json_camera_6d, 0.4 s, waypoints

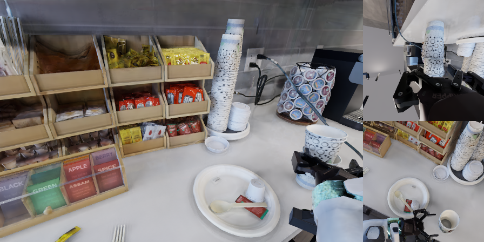R 364 88 436, 52 -29 81, -85 -23 47, 88. Camera 416, 2 -88 -48
{"arm": {"position": [0.364, 0.088, 0.436], "rotation": [-0.049, 0.930, 0.364, -0.855, -0.228, 0.466], "gripper": 0.088}}

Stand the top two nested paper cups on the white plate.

{"arm": {"position": [0.391, 0.062, 0.493], "rotation": [0.044, 0.922, 0.385, -0.862, -0.160, 0.481], "gripper": 0.088}}
